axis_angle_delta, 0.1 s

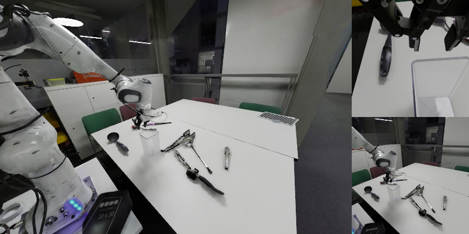R 444 84 207, -2 36 -93, 100 -4 -4, 42. Camera 107 -589 586, 65 64 -41, 68 -73 -6

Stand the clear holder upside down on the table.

position: 5.1 -5.7 0.0; rotation: 1.00 -0.02 0.03 15.3; gripper: 4.3
